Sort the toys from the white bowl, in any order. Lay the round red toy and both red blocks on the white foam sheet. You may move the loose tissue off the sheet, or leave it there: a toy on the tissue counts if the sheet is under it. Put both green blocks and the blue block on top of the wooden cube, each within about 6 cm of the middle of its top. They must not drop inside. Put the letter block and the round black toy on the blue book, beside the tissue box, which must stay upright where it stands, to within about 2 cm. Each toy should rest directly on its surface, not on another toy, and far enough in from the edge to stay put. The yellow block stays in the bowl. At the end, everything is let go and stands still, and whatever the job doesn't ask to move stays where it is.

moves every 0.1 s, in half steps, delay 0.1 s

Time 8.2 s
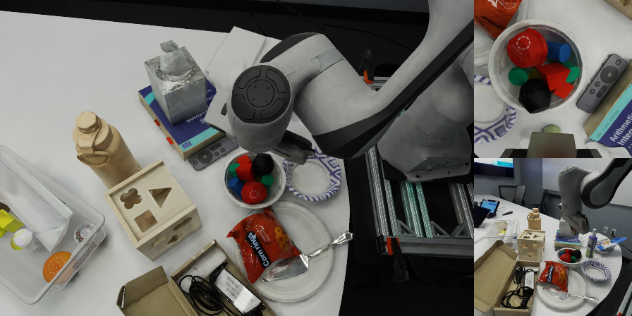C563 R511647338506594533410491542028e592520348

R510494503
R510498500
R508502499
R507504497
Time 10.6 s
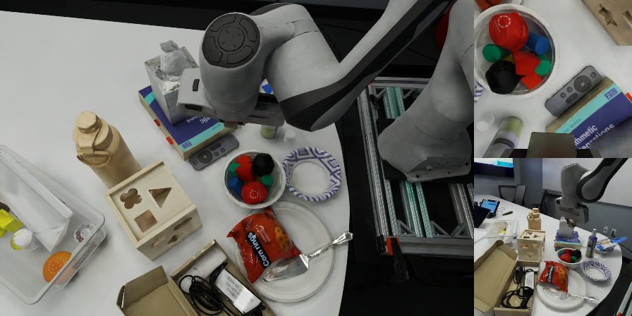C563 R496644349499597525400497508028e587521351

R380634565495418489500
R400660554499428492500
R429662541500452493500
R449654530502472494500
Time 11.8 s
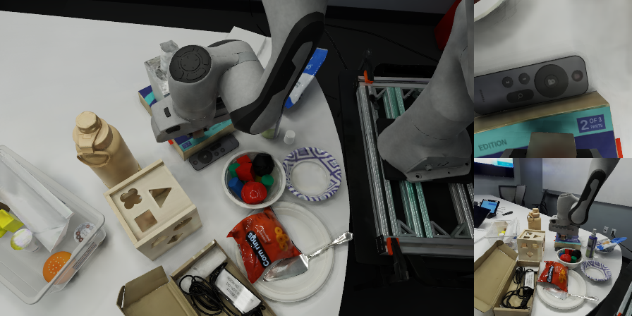C563 R476676361493598517408500462028e553540359

R493524507
R494532505
R493532503
R493530503
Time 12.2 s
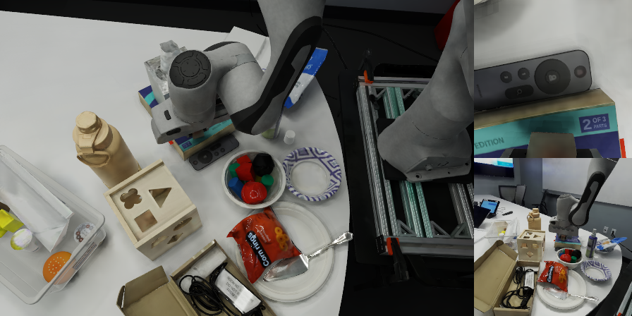C563 R476678362493598520408501460028e551541358

R495520504
R496512502
R496506502
hold
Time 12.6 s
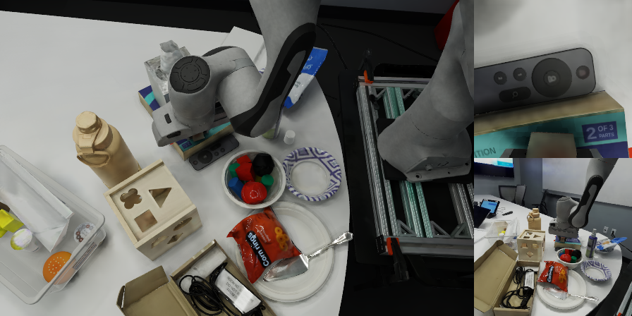C563 R475681363493598520408502460028e549543358

hold
hold
hold
hold
R500502500500502500520
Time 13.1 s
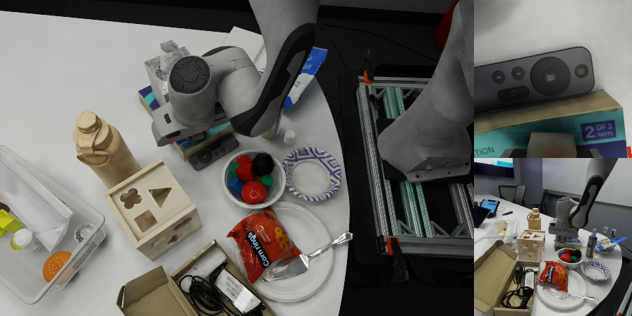C563 R475681363493598520408501460028e549543358

R500500500500500500520
R500500500500500500514
hold
hold
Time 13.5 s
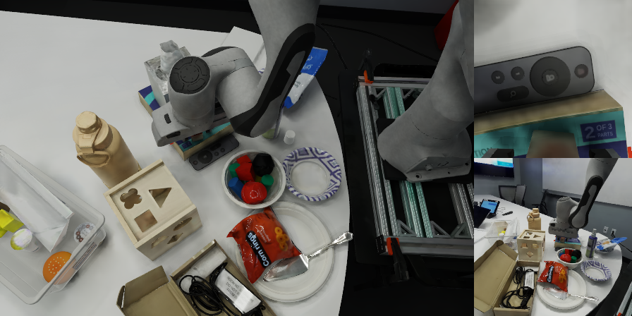C563 R475681363493598520408501461048e549543358

hold
R507478497500498497500
R511458495499496494500
R518414488499502494500
R527374480499506494500
R550354464499534494516
R578352452501558496516
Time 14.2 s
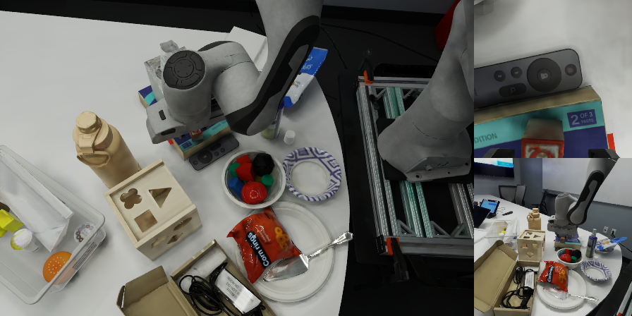C563 R473676361493598521408502462048e552541358

R608382442502578494509
R624414433503586495500
R631448429506590495500
R631468429507592493500
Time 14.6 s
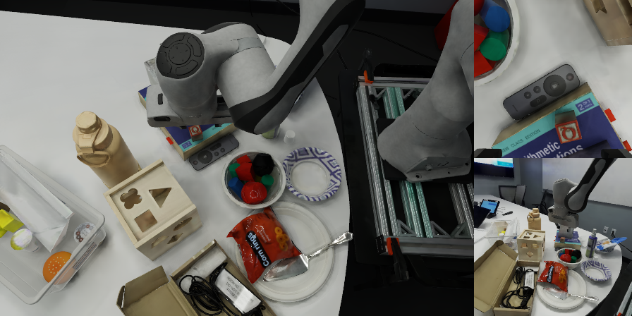C563 R480658355500597524400502494064e566530354

R632484432509592494500
R632492432511590495500
R633518440514586498500
R636544447515582496500
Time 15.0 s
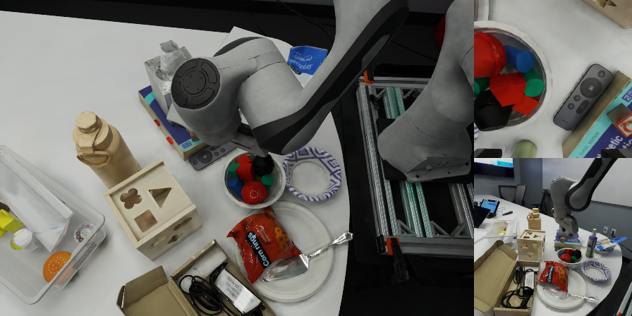C563 R497656343514595528411500545064e573526349

R618566469511556495500
R598582486505532493500
R566576500499516494500
R544566507496508495500
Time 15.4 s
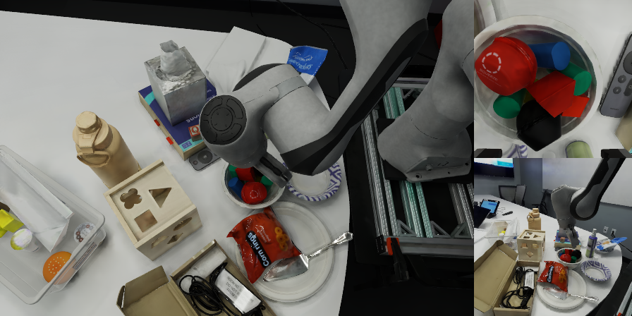C563 R510664337521593529426496567064e573526347

R527542510
R519520508
R515506506
R512498504
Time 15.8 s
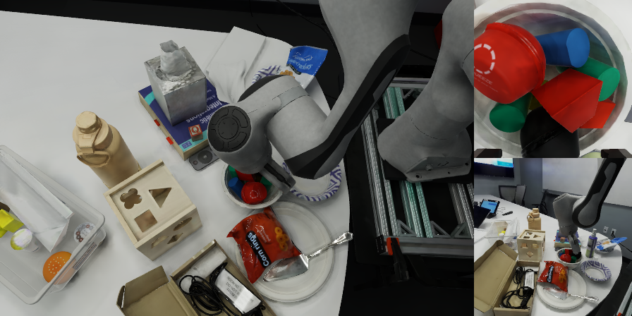C563 R514672338524593527428498570064e568529346

R512496504
R512498504
R512498504
R512498504
R512496504
R509496501
R506494499
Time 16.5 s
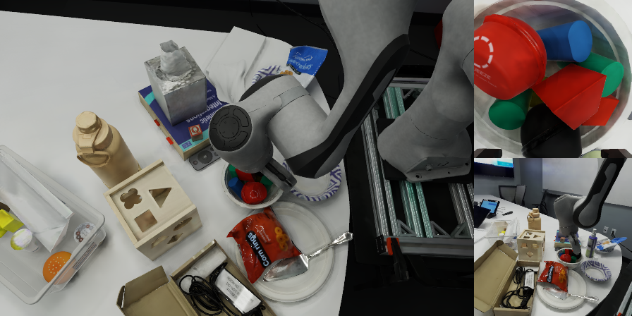C563 R515673338524593527429498570064e567529346

R501492498
R501492498
R500494500
hold
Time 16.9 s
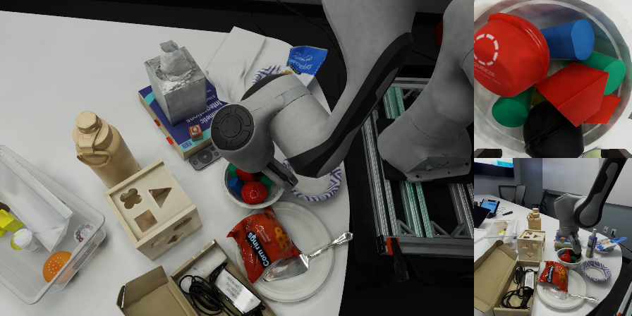C563 R516672338524593527429498570064e568529347

hold
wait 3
R500514503
R503526507
R505536511
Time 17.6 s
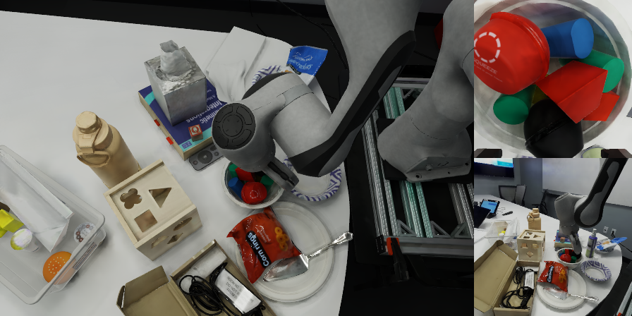C563 R516672338524593527428498570064e569528347

R506544512
R505548511
R502550511
R500546510
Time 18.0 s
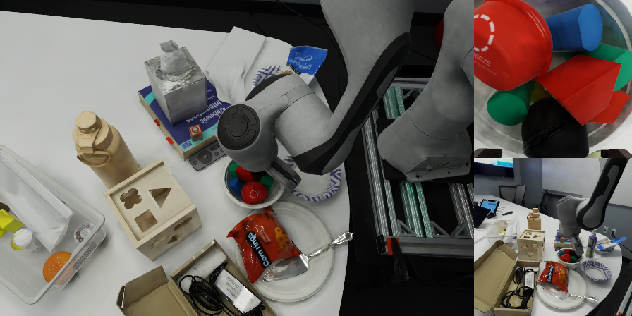C563 R518675340523593527427498569064e567529347

R499542509
R498532506
R497524505
R493520503
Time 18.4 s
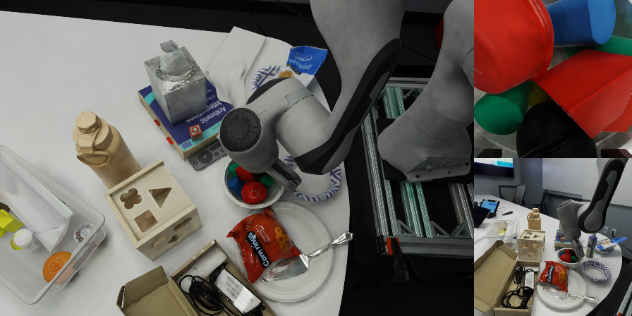C563 R519679341524593527427499569064e564531347

R493516503
R493516503502504501495
R493516503502502501495
R493512500502500501489
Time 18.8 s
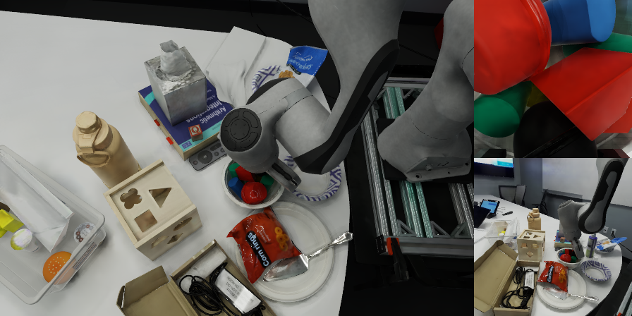C563 R519680341524593526428499569058e563532347

R492508497503500500489
R492504494503500500489
R493502495503500500495
R495502497501500498495
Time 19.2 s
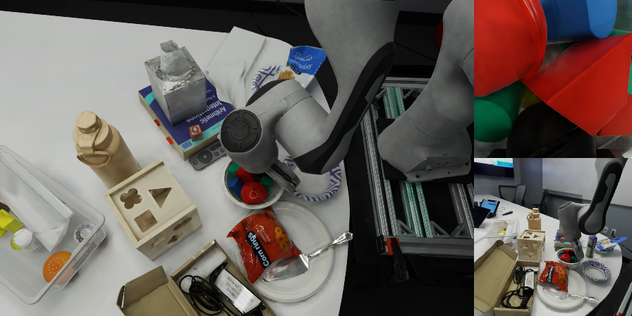C563 R518681341523593527428498570053e562532347

R504488501500498497495
R512474504499496494505
R514458508499496494500
R517440510499498494500
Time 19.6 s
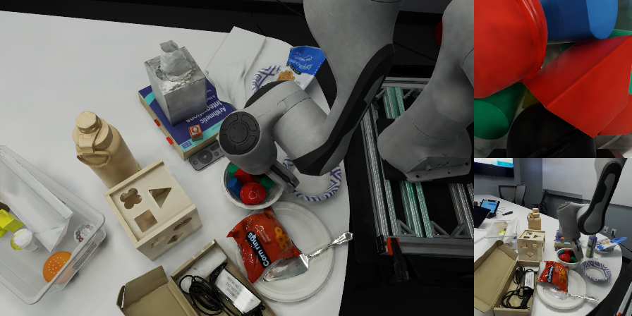C563 R518681341524593528428498569053e562532346

R516406516
R513378519
R490362527494500501500
R473358535495502504500
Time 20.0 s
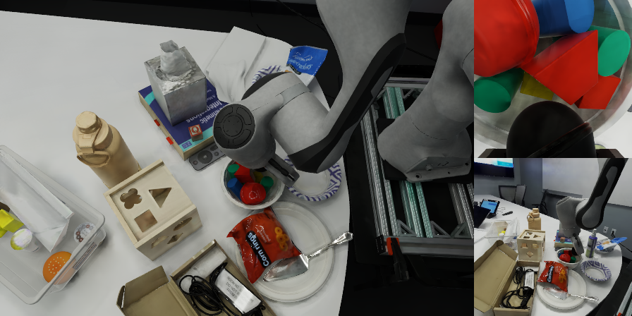C563 R516672343525592530428498569053e568529347

R464372536495502504500
R461390534494502501500
R473418525494500498500
R483442517492500497500
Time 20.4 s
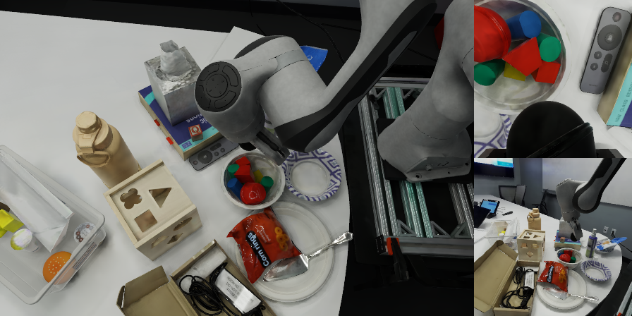C563 R509657347522593530428495569053e579524349

R500464510492500494500
R511476505492500494500
R518482503492500494500
R518484503492500497500
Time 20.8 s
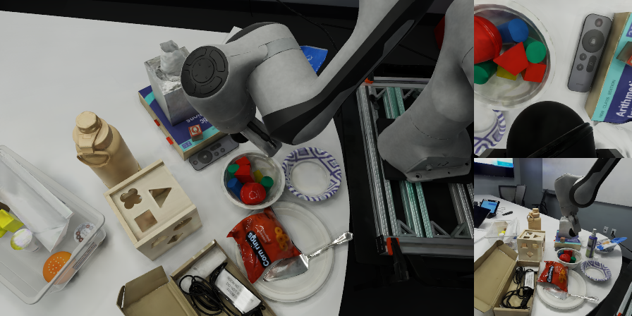C563 R505652349522593530428494569053e580523350

R519484501492500497500
R518484503492500497500
R518482503493500495500
R516484502
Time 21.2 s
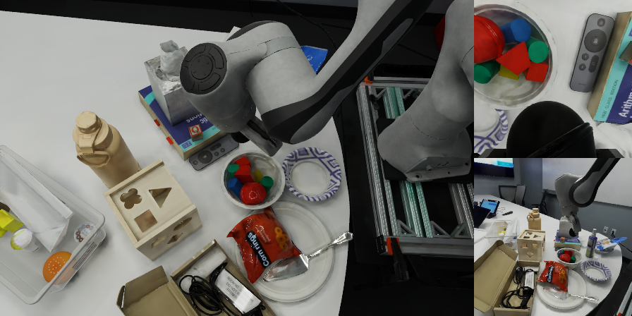C563 R506651349523593528428497570053e580523350

R514488500
R511494498
R510500497
R506504499
